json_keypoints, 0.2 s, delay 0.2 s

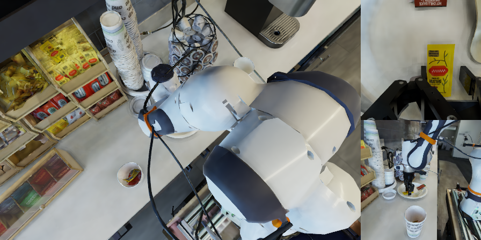R 436 -17 13, -1 1 -100, -62 79 1, 49. Camera 176 153 882, 23 -21 -95, -68 -74 0
{"arm": {"points": [436.7, -18.1, 132.8, 456.9, -44.0, 12.3, 414.3, 10.4, 13.3]}}

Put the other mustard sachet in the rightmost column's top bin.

{"arm": {"points": [442.8, -18.3, 131.0, 450.1, -29.1, 10.9, 431.9, -6.0, 11.3]}}
